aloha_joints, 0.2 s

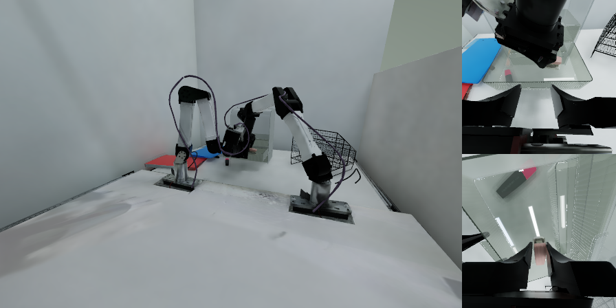R joints 46 129 111 -49 0 -31, 339 71 100, 24 30 -92, 96 -19 19, 28. L joints -64 98 19 62 -67 -14, 250 85 103, 99 -2 -13, -2 -100 -2, 66. Camera -700 -224 399, 89 34 -29, 36 -93 0
[-1.117, 1.710, 0.333, 1.083, -1.163, -0.246, 0.73, 0.806, 2.246, 1.944, -0.860, -0.008, -0.542, 0.31]

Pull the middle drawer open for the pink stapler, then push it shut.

[-1.117, 1.710, 0.333, 1.083, -1.163, -0.246, 0.59, 0.808, 2.253, 1.929, -0.860, 0.000, -0.531, 0.00]
